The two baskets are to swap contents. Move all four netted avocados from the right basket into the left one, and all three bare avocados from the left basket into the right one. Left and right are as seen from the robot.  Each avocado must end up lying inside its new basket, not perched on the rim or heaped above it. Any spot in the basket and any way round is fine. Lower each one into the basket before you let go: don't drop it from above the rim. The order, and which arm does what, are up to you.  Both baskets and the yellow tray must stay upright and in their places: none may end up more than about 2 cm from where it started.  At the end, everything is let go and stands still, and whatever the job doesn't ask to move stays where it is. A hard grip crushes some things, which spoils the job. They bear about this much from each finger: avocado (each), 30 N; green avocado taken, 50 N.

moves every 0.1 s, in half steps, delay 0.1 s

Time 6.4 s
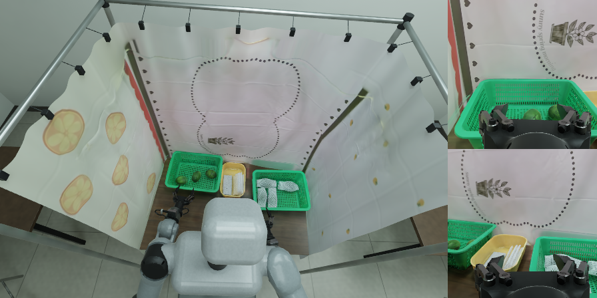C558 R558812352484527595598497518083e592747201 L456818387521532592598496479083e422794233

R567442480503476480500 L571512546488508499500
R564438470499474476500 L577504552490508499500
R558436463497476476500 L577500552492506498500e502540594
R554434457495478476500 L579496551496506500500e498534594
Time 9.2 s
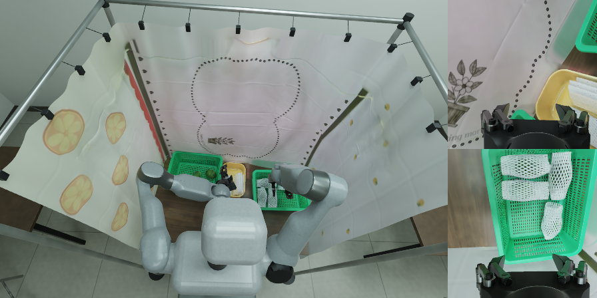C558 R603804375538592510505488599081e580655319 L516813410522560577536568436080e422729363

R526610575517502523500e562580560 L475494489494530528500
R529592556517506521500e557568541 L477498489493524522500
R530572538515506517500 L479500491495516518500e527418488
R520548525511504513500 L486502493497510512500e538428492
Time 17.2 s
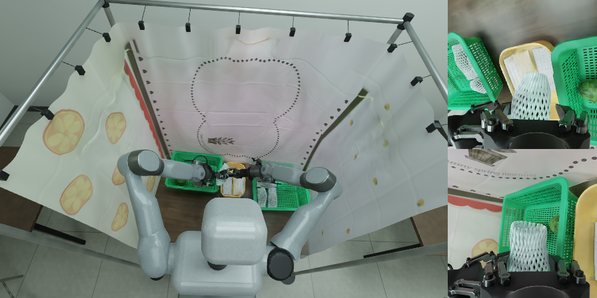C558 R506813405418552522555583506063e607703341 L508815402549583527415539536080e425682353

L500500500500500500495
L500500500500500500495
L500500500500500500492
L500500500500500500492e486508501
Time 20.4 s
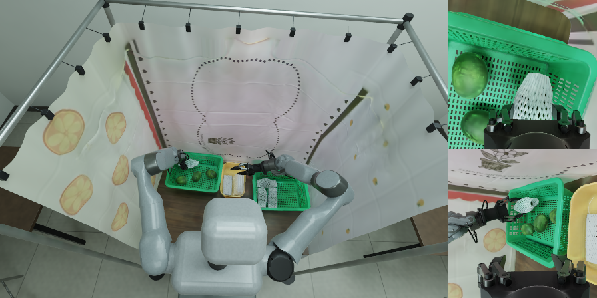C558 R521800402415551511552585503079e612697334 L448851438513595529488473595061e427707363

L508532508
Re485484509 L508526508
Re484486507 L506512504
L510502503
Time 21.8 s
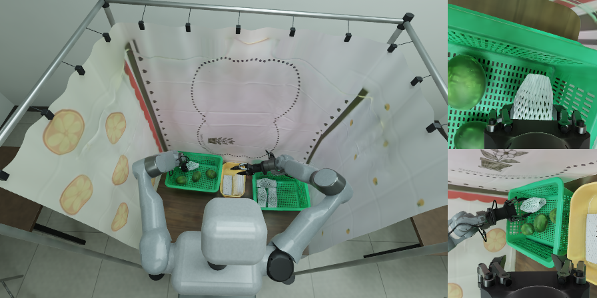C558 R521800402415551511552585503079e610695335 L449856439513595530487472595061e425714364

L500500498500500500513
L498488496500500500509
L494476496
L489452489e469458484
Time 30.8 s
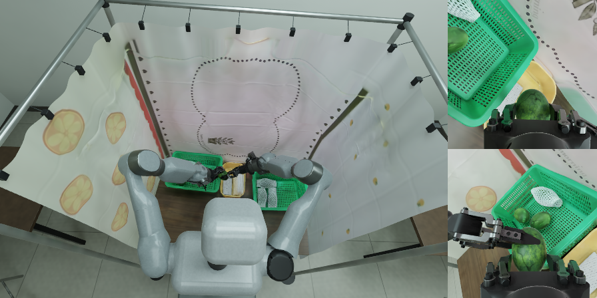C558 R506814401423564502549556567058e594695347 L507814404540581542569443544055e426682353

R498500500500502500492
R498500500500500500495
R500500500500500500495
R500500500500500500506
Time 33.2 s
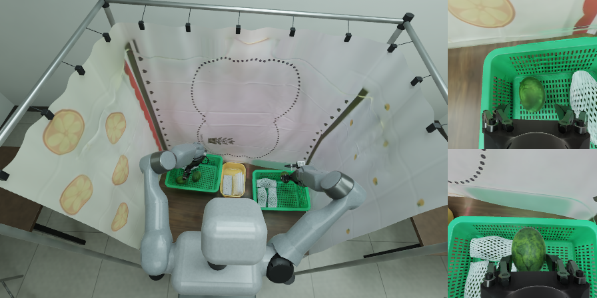C558 R608829403496593536600504502056e607680327 L447840412464593493517514598077e436705364

R521616489496510492500 L496500502
R506610494 L496500500e478512499
R502586496 L496502500e476514499
R504564494 L500504494
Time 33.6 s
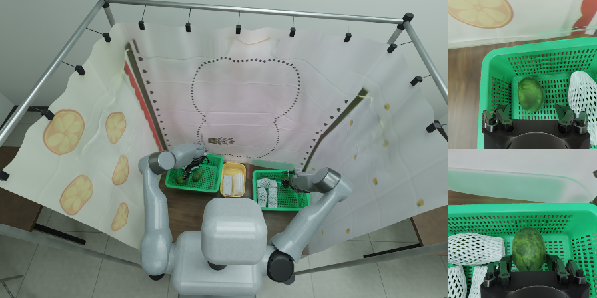C558 R610849401500594535600500498056e607692336 L447839413464593493516513598077e434706364

R504544498
R504534500 L496500500
R504520500
R504506502 Le486508499
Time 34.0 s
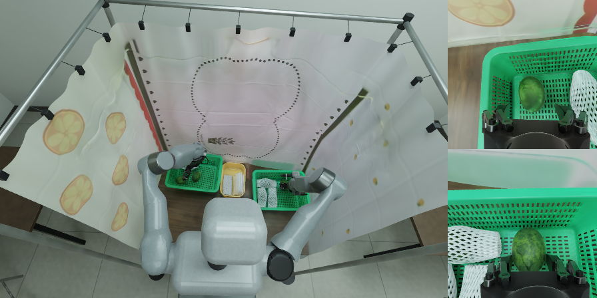C558 R610856401500594534600500498056e607699339 L447840413464593493516513598077e433707364

R504500504 Le486508499
R502498504
hold
hold
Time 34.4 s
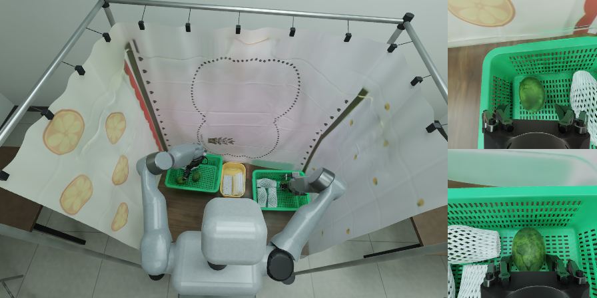C558 R611857401500594534600500498056e607699340 L447840413464593493516513598077e432708364

hold
hold
hold
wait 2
R500500502500500498514 L496512498500498500495
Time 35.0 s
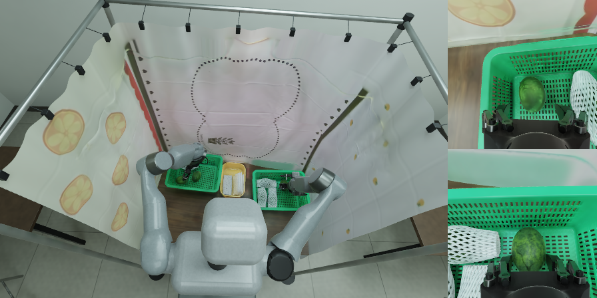C558 R611857401500594534600500498056e607699340 L447840413464593493516513598077e432708364

R500500500500500498513 L492524496500496500495
R500486494500498500509 L484548495500494500500
R499472488 L476566493502494500500
R500436474 L474564494
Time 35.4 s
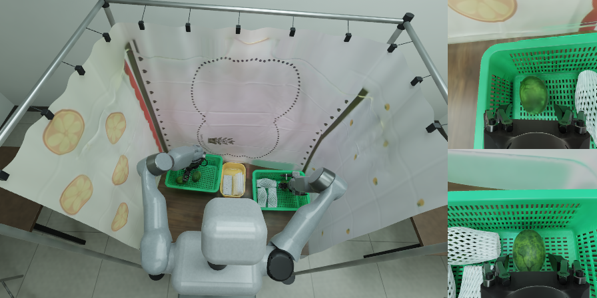C558 R611853401501594535600500499068e607695337 L444849411465593492513513598073e431714365

R500410462 L476552495
R500392462 L480536503e488534501
R500388462 L480528501e486530499
R500416472 L494514500
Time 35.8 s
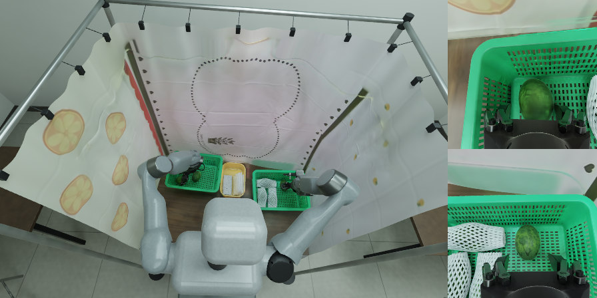C558 R611837394500594534600500499068e608683329 L441857410464593492513513598073e429720365

R499444484 L500504504
R499476488 L500498506
R500494494 L500498506
R500502494 L500498506
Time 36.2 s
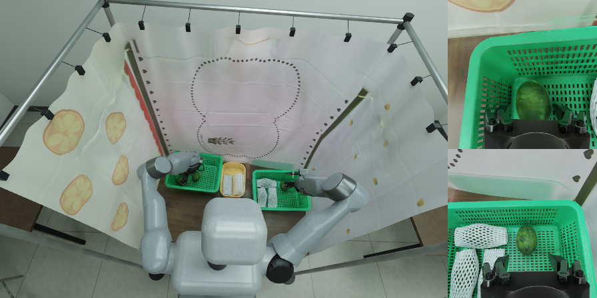C558 R611827392501594535600500498068e607674321 L440858409464593492513514598073e428722365

R500502494 L500498504
R500502494 L500500504
R500502494
R500502496
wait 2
R500500498500500500510 L500500500500500500495
R500500498500500500510 L500500500500500500495
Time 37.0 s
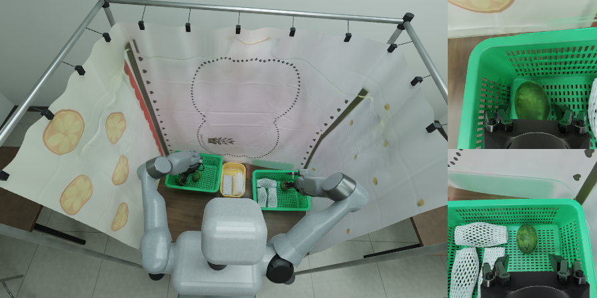C558 R610827391501594535600500499070e607674321 L440858410464593492512513598073e428722365

R502500500500500500507 L500500500500500500492
L500500500500500500492
L500500500500500500492
L500500500500500500492
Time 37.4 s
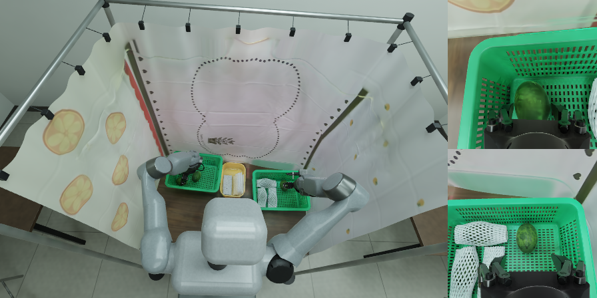C558 R611827391501594535600500499078e607674321 L440858410464593492512513598063e428722365

L500500500500500500492
L500500500500500500492
L500500500500500500492
L500500500500500500495
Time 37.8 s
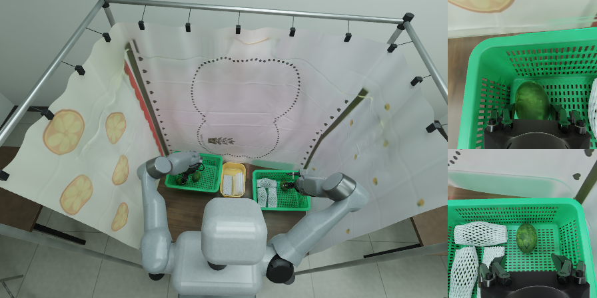C558 R611827391501594535600500499078e607674321 L440858410464593492512513598058e428722365

L500500500500500500495
R484498503 L500486500500500500506
R470496504500500502500 L500474500
R428492506501494510500 L500438500
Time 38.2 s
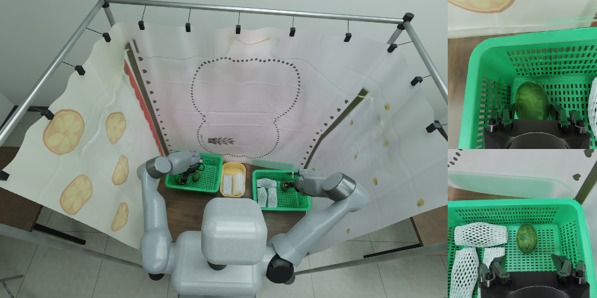C558 R609827391501594535600500498078e607674321 L440857410464593492513513598058e428720365

R400488510501490514500 L496410498
R371482514501486522500 L502382500498478500500
R355480515502482528500 L508372496494456500500
R351480515500480532500 L534384500496444498500
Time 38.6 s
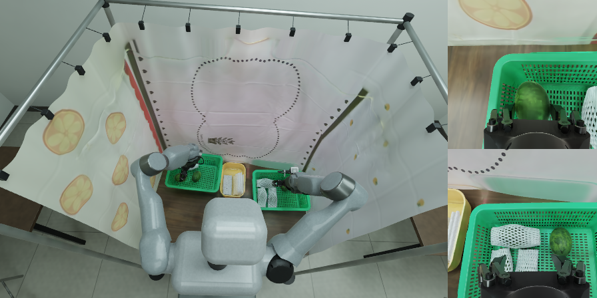C558 R585824394483592535599515508078e606674322 L441834408466593483497517599058e427707363

R350482513500478536500 L552402501500438496500
R355482517502480536500 L572432496502438492500
R359484516500480534500 L578452493501440490500e606424494
R355484515500480532500 L574466496504434492500e625422487
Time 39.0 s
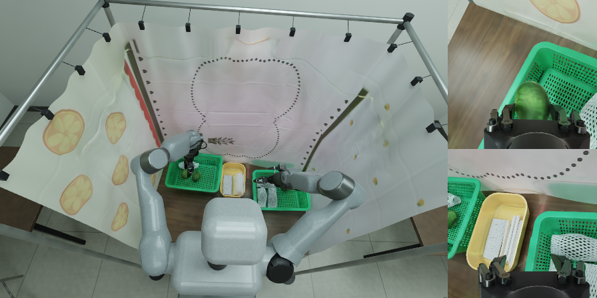C558 R557820396458585531591537521078e607677325 L455821407482594471460520590058e432698361

R357484515502482530500 L580474497507422488500e617432479
R368486512501486524500 L592484499507416478500e581444477
R384490511499488518500 L604490494506412470500e535452478
R416494507501492510500e470512534 L612502497506412460500e477470485
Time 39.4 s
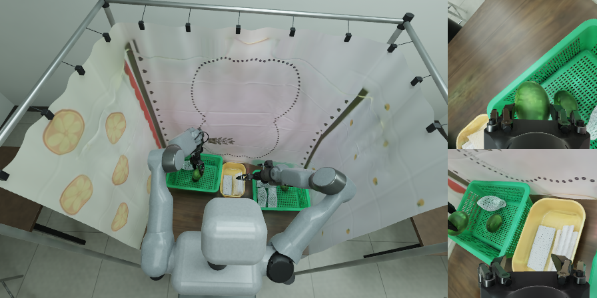C558 R530816399439575526579553531078e605683332 L474817406508595471428526565058e448688359

R446498503500496506500e477506523 L618510495503416454500e437486492
R476500497 L628522492497426446500
R490500499 L632530490495440442500
R498500500 L619522487493458452500e419566517
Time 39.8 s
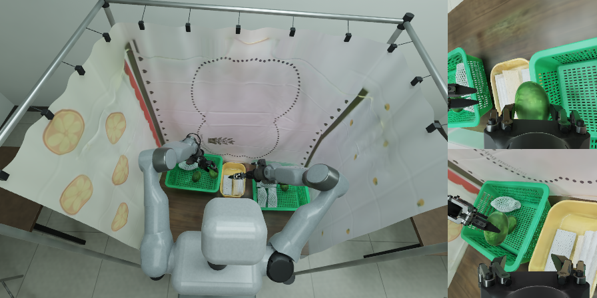C558 R521815400435572525576557533078e601685337 L499819409552585490418553522058e440687358

L609506482492468460500e421570515
L597468486494482472500
L573456476495496488500
Re512510497 L547456487e484490493
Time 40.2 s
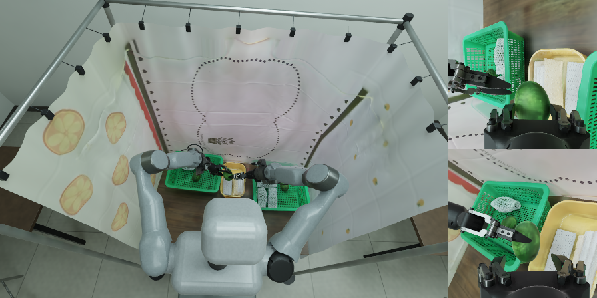C558 R521815400435572525576557533078e602685337 L518819406571571499429571503058e429697361

Re514510495 L531466490e472498494
L514480493
L508492494
L500496498
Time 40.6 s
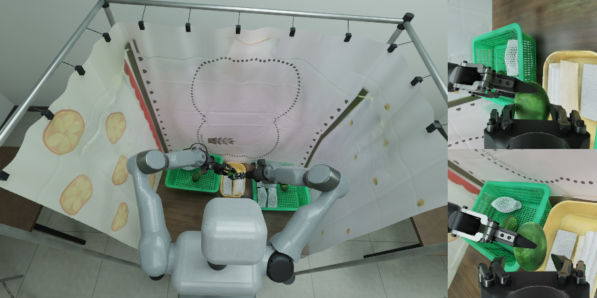C558 R521815400435572525575557533078e603686336 L524814405571570498430571504058e427696360

L500496500
L500496500
L500496500
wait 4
R498500500500500500495
R498500500500500500495
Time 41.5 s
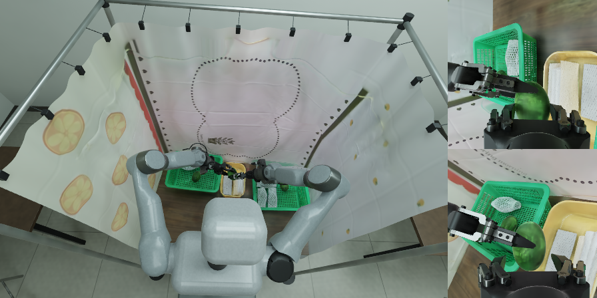C558 R521815400435572525576557533077e603686336 L523814405572570499430572503058e427696360

R500500500500500500492
R500500500500500500492
R500500500500500500492
R500500500500500500492
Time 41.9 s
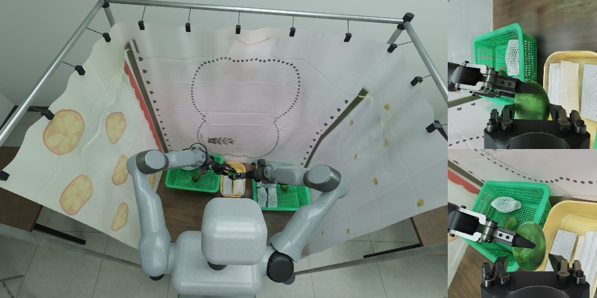C558 R521815400435572525576557533067e603686336 L523814405572570499430572503058e427696360

R500500500500500500492
R500500500500500500492
R500500500500500500492
R500500500500500500492
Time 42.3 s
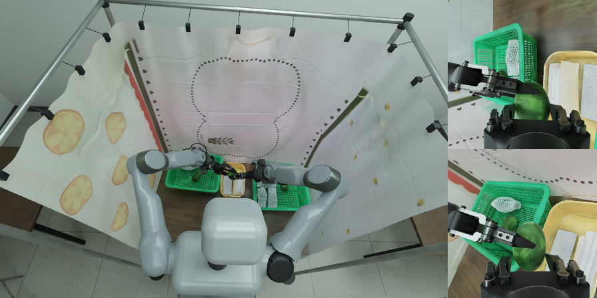C558 R521815400435572525576557533057e603686336 L523814405572570499430572503058e427696360

R500500500500500500492
R500500500500500500492
R498500500500500500492
R498500500500500500495
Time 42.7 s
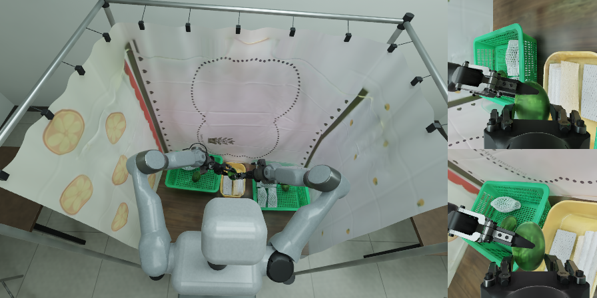C558 R521815400435572525576557533052e603686336 L523814405572570499430572503058e427696360

R498500500500500500495
R500500500500500500506 L500500500502500500521
L500500500502500500521
R514500497 L490492499500500502515
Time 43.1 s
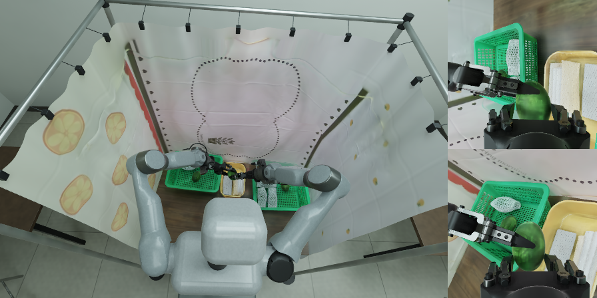C558 R521815400435572525576557533052e603686336 L524813405572569499431572504068e426695359

R528500496 L480484499e465500490
R566502492500502496500 L452470503e445488479
R596502490500504492500 L434458502500500502500
R628504488497510484500 L408482509507506518500
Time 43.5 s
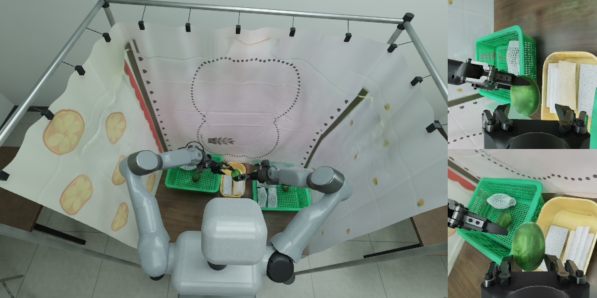C558 R532816398438575524578554532052e606684332 L516807405571570499430571504077e420693356

R641504486497512478500 L387514515514510531500
R645502485496514472500 L375542517517512543500e491472483
R645500483494514468500e490450465 L371556520519516553500e505476490
R643500483494514466500e476448473 L373560520521518557500
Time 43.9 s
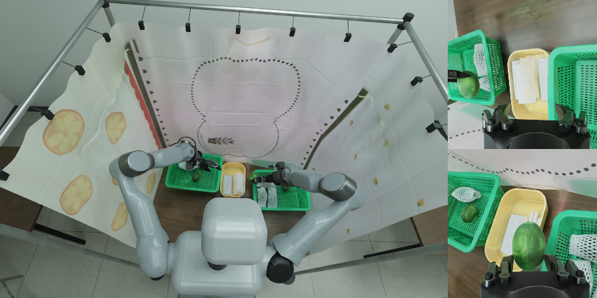C558 R558818394453585525588542524052e610679324 L495811409552585502416551517077e417686352

R647502483494516462500 L375560519523520557500
R645502481494516462500 L379570519521518551500
R643502482492516462500 L383578519517516547500
R643504482492514464500 L413584513510510531500e504546526
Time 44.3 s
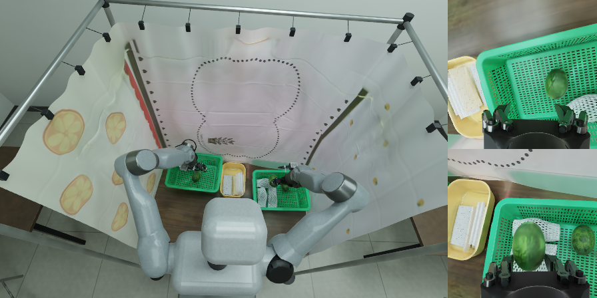C558 R587820390480595524598518512052e605671321 L471823414517598513407512535077e422684353

R643504483494514464500 L443582513505504518500e488562527
R627526484496512470500 L473562512502500506500
R607548486497510476500 L495540510
R577584485495510480500e494554562 L500518508
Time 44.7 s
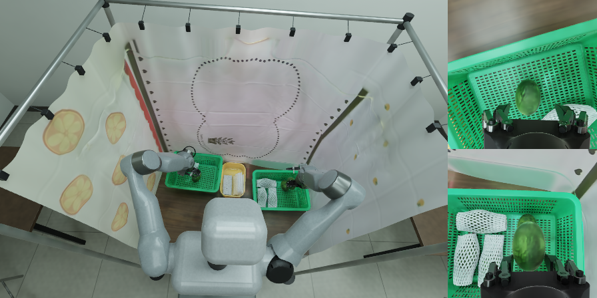C558 R614823387504598521600496503052e602671324 L460838416506599516408500538077e423693358

R549608487495508482500e494574574 L500508504
R521614487493502488500 Le486510499
R506610492 Le484510499
R504584496
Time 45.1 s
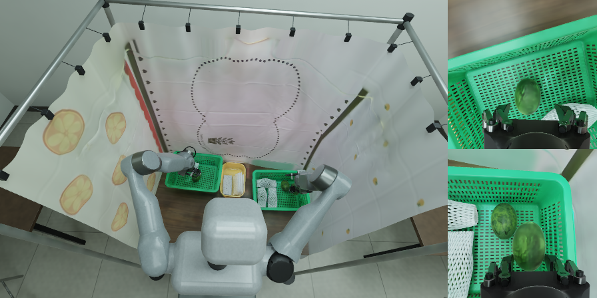C558 R622843386514597518599486499052e602684335 L461839417507598516408500539077e422695358

R504562492
R504542498
R504534500 L496502500
R504520500
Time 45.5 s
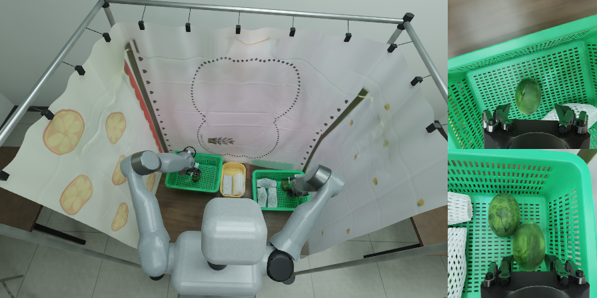C558 R622856385514597517599486499052e603694341 L461839417507598516408500539077e421696358

R504506500
R506500502
R506498504
R504498504
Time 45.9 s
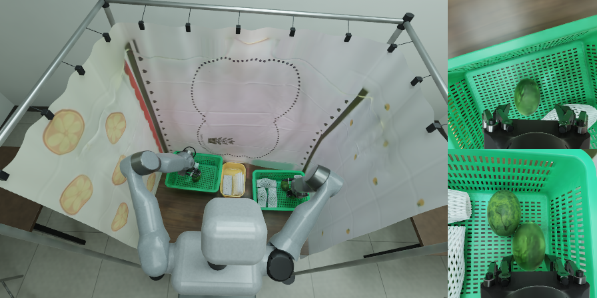C558 R623857385514597517599486499052e603695341 L460839417506598516408500538077e421696358

R504498502
R504498502
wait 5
R500500500500500500514 L506510498500504500500
R500500500500500500513 L510522495500510500500
R498486496500500500509 L518548495500518500500
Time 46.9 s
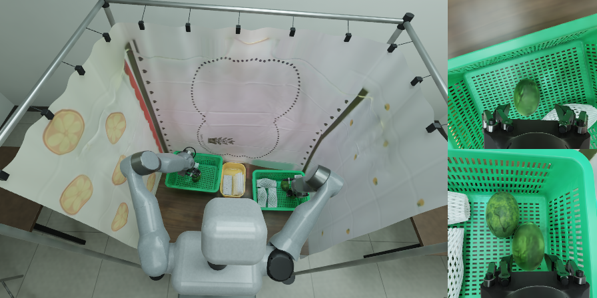C558 R623856385515597518599485499059e603695341 L461840417506598516409499540077e422697359

R496472494 L520568499500522500500
R487438487 L512566499498512500500e501562518
R483410481 L502554504e493556510
R481392485 L506538508
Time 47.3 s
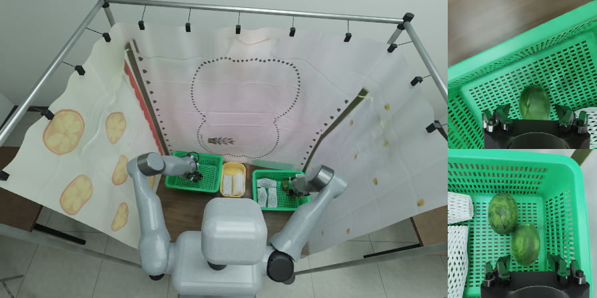C558 R622848383515597517599485498064e603688337 L464852416508599515414499550077e424706362

R481388485 L506530506
R485416489 L504516506
R488444495 L506504502
R492476494 L506498502e490506499
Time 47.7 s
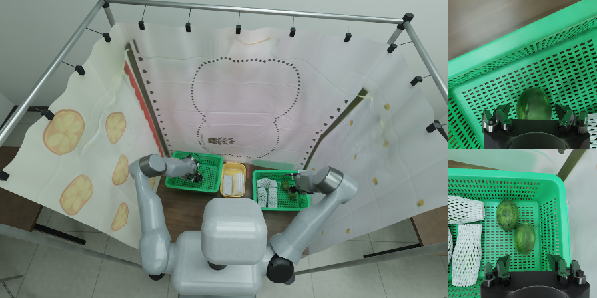C558 R620829381515597518599485498064e600673328 L464858417508599515413499550077e424712363

R496492498 L506498502e490506499
R496500496
R496502494
R496502496
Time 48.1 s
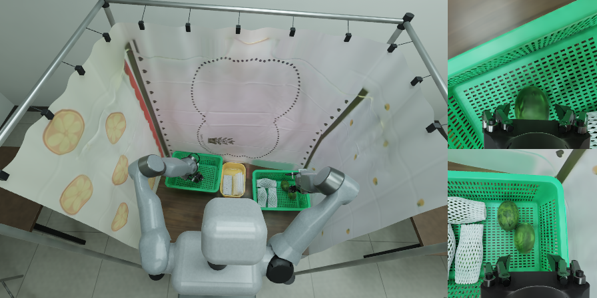C558 R619827381515597518599485498064e599671326 L465857417508599515413500550077e423713363

R496502496
R498500496
hold
hold
hold
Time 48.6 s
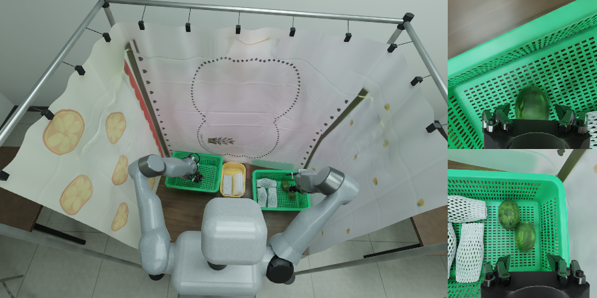C558 R619827380515597518599485499064e599671326 L465857417508599515413500550077e423713363

hold
R500500500500500500515 L500500500500500500495
R500500500500500500515 L500500500500500500495
R500500500500500500510 L500500500500500500492
L500500500500500500492
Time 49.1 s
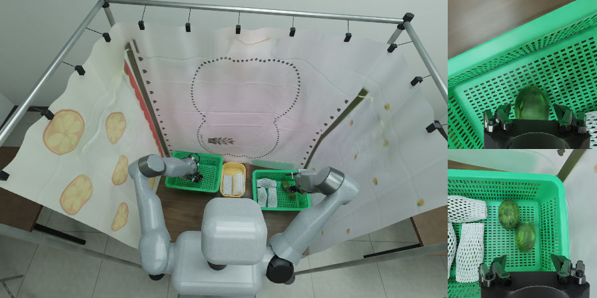C558 R619827380515597518599485499077e599671326 L465857417508599515413500550073e423713363

L500500500500500500492
L500500500500500500492
L500500500500500500492
L500500500500500500492
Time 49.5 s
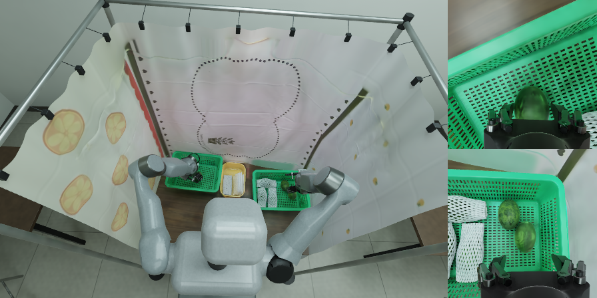C558 R619827380515597518599485499078e599671326 L465857417508599515413500550061e423713363

L500500500500500500492
L500500500500500500492
L500500500500500500492
L500500500500500500495
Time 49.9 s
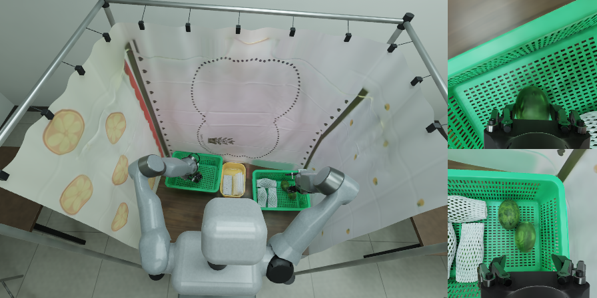C558 R619827380515597518599485499078e599671326 L465857417508599515413500550056e423713363

L500500500500500500495
R486500503500500502500 L500486500500500500506
R472498506500498504500 L500470500
R439494514501494512500 L502430502
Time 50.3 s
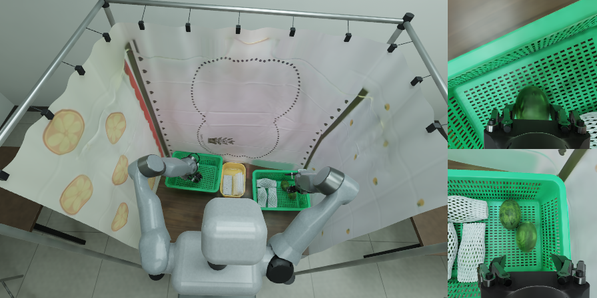C558 R616827380513597518599487499078e599670326 L464855417508599515413500550056e421709362

R411490517499490518500 L502400502
R383486525500486528500 L506392504510532503500
R368484530500482538500 L512398499516564507500
R366482532501480544500 L511424487515570509500
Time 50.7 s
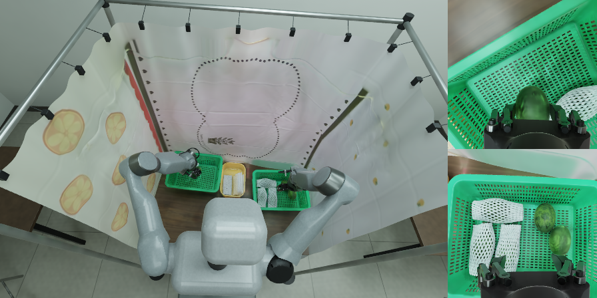C558 R597826383496598517600503507078e599670326 L465837418509598518423495564056e419698358

R368482532501478546500 L509442487515564509500
R368486530499478548500 L517458483515560509500
R370488530497476552500e508552540 L523464483515560509500
R372490530499476552500e499562554 L527472478513560509500e503472486
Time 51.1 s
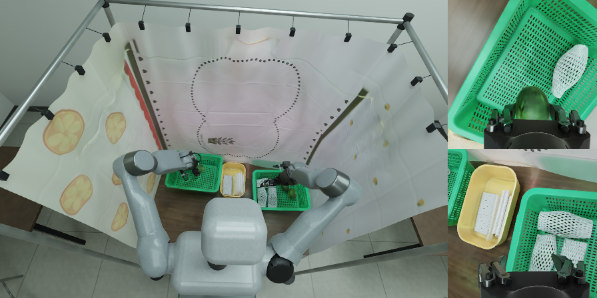C558 R567821388459590512589538524078e604677328 L469825416513596525462481591056e420686353

R376494529499476548500 L527478480513558509500e501478488
R369492526497476548500 L537484478512560507500
R369494528497478548500 L541486478515564509500
R367496528498480542500e454586573 L541494474517568511500
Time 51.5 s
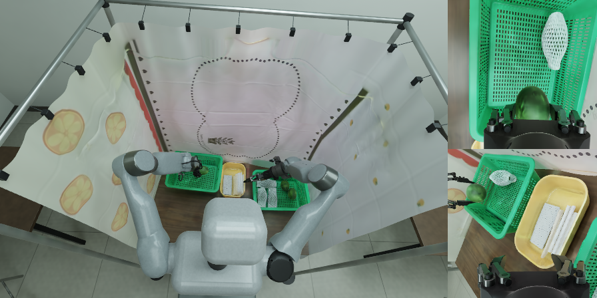C558 R539817394427568500564568537078e602691339 L476821413519594528508470595056e422681351

R367498526498480538500e438582572 L544498471517574513500e514492499
R379498519500482530500 L548498469517576513500e510498501
R395502518499488522500 L560496470517576509500
R429500512499492512500 L570492472517576509500
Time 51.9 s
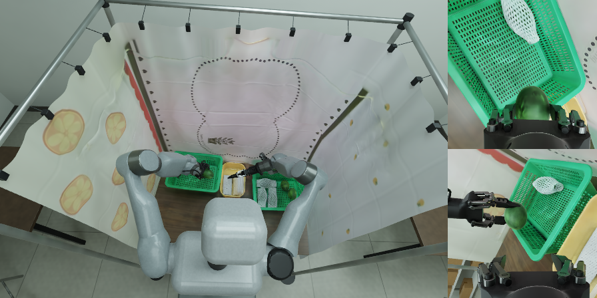C558 R512814399412546489537583543078e593706351 L488820406528592528564460566056e427679351

R454500509500496506500 L571488478517574511500e536494504
R478500507 L570478494512546507500e524498505
R492502502 L576468503506520502500
R500502504 L562472504502510502500
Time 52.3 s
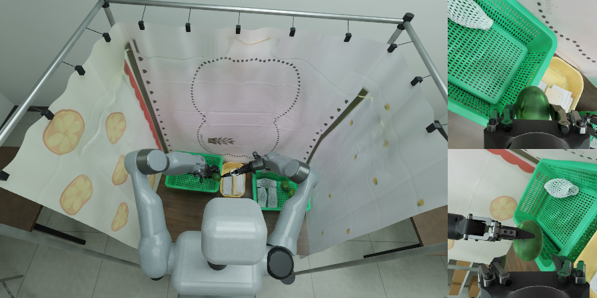C558 R506814400411543487534584543078e589710354 L500818403532591525584460537056e433678352

R500500504 L543478507
L520486507e492506502
L508494504e484508503
L502498502
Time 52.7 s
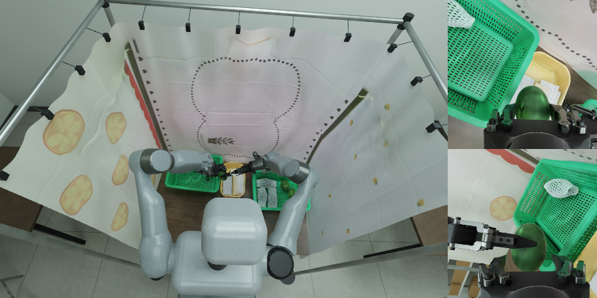C558 R506814400411543487534584543078e589710354 L507814404532591525586461534056e437677353

hold
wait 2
R500500500500500500495
R500500500500500500495
R500500500500500500492
